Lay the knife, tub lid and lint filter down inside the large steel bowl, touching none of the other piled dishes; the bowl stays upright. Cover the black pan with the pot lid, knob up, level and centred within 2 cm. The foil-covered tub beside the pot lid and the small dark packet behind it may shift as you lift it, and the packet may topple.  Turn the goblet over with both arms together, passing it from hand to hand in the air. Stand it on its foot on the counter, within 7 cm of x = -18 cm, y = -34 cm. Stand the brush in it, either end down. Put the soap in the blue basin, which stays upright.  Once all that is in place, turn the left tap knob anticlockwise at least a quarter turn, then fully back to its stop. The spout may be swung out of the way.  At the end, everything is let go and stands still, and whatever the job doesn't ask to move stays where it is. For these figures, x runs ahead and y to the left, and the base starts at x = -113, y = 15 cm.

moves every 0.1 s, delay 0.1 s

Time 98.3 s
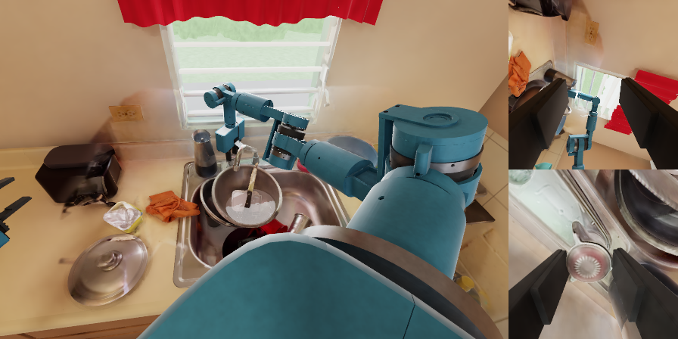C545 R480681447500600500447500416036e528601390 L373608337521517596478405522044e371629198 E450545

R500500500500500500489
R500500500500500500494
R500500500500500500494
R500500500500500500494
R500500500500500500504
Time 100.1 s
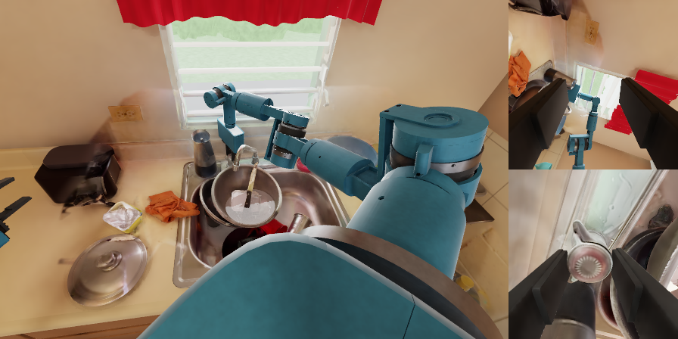C545 R480681447500600500561500421035e529600390 L373608337521517596478405522044e371629198 E450545

R500500500501469500500
R501500500501477500500
R501500500500484500500e497503498
R500500500500492500500e495502497
hold
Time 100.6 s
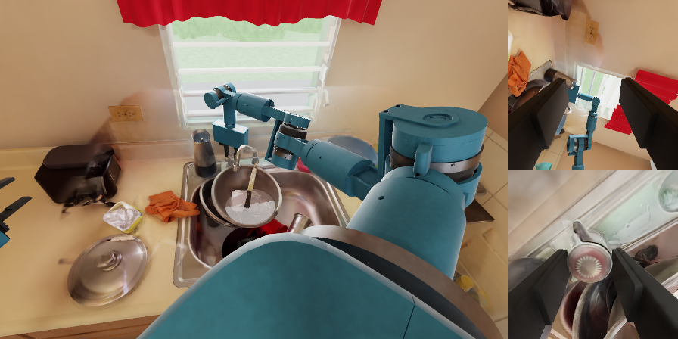C545 R480681447500600501590500457035e530601390 L373608337521517596478405522044e371629198 E450545

hold
hold
R500500500500507500500
R500500501500515500500
R500500500499524500500
R500500500500532500500
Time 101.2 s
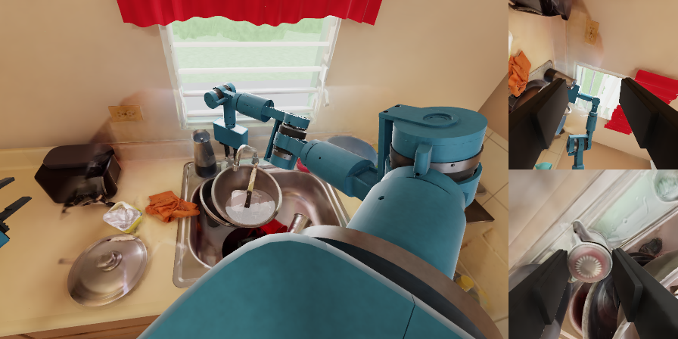C545 R480681447500600500581500442035e529601390 L373608337521517596478405522044e371629198 E450545

R500500500500537500500
R500500500500540500500
R500500500500540500500
R500500500500540500500
R500500500500540500500
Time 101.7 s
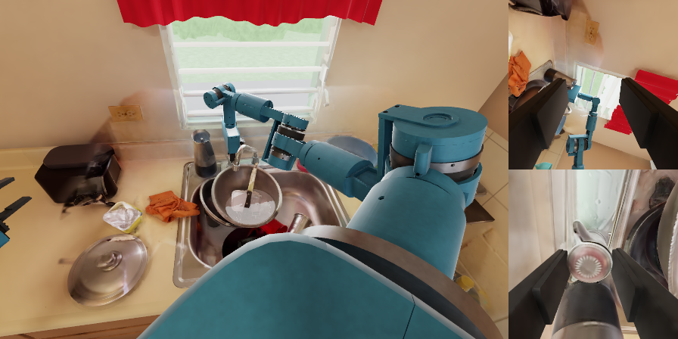C545 R480681447500600500518500402035e528601390 L373608337521517596478405522044e371629198 E450545

R500500500500540501500
R500500500500537501500
R500501500499533500500
R500500500499525500500e495501497
R500500500500517500500
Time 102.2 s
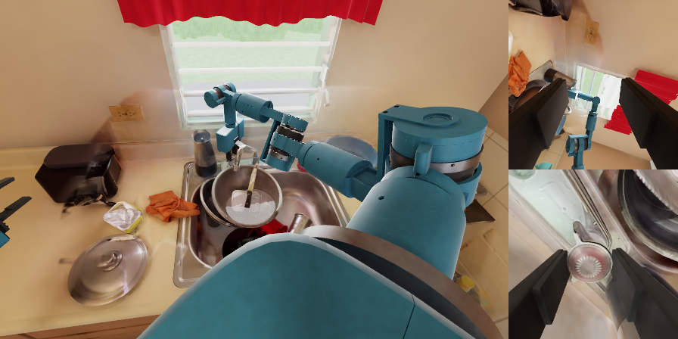C545 R480681447500600500449500414035e528602389 L373608337521517596478405522044e371629198 E450545

R499500499500508500500
hold
hold
hold
R500500500500501500515
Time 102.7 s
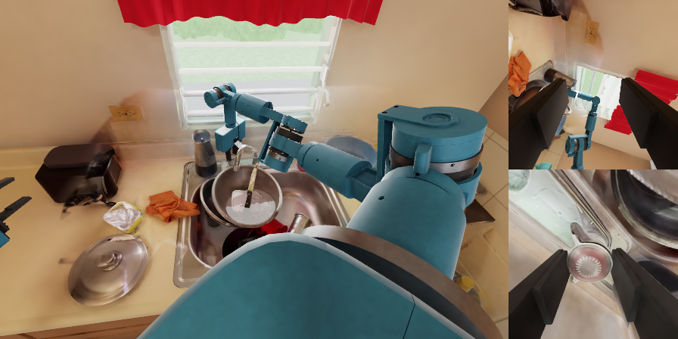C545 R480681447500600500441500419035e527602389 L373608337521517596478405522044e371629198 E450545

R500500500500501500515
R500500500500499500506
hold
hold
hold
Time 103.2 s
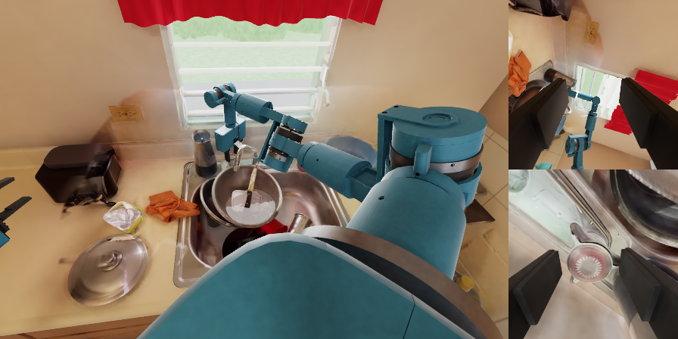C545 R480681447500600500439500420049e528602389 L373608337521517596478405522044e371629198 E450545

R500491500
R500481500
R500466501
R499455501
R499464502
R499475501
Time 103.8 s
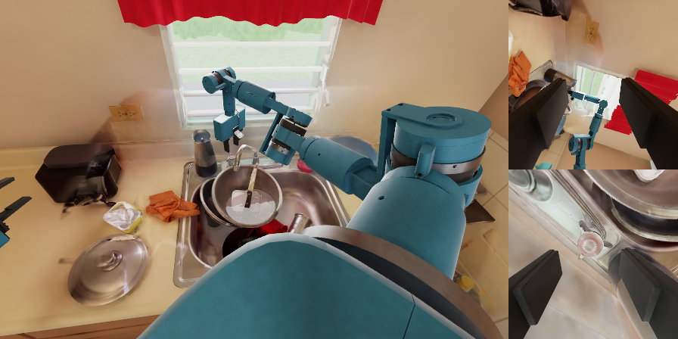C545 R480666447500600500440500420049e530598392 L373608337521517596478405522044e371629198 E450545

R500488500
R500497501
hold
hold
hold
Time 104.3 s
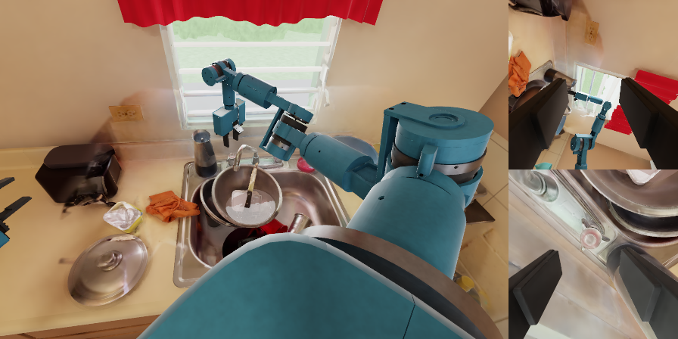C545 R480661447500600500440500420049e530596393 L373608337521517596478405522044e371629198 E450545

hold
hold
hold
hold
hold
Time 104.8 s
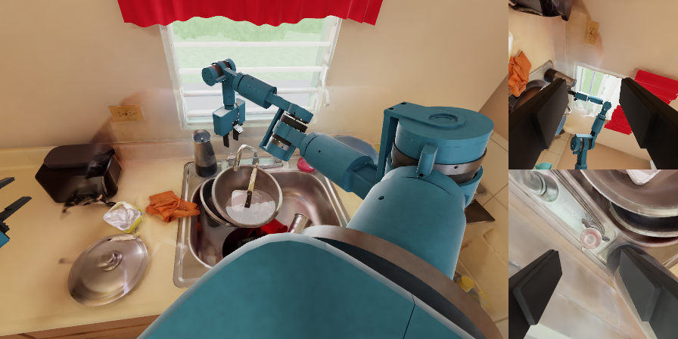C545 R480661447500600500440500420049e530596393 L373608337521517596478405522044e371629198 E450545

hold
hold
hold
hold
hold
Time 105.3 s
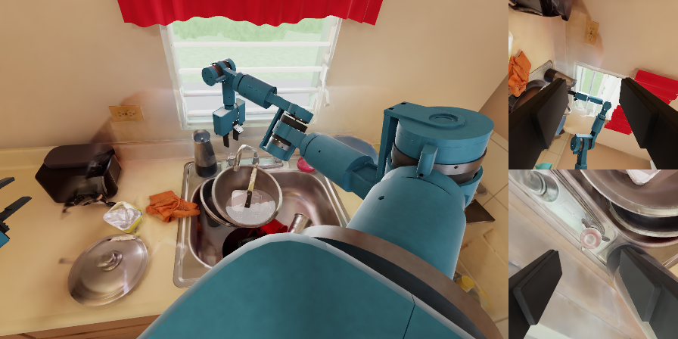C545 R480661447500600500440500420049e530596393 L373608337521517596478405522044e371629198 E450545

done
